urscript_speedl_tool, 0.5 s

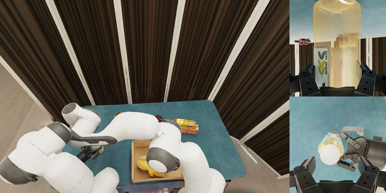R -369 852 385, -1 100 -1, -43 -1 -90, 68. L -368 1008 404, 54 25 80, -83 0 56, 57. Camera 1107, -1 75 66, 100 1 0

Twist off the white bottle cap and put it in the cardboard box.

speedl(in_tool([-0.002, -0.001, 0.002, 0.00, 0.00, 0.00]), a=5) # right
rq_move(51) # right
speedl(in_tool([0.000, 0.000, 0.000, 0.00, 0.00, 0.00]), a=5) # left
rq_move(205) # left
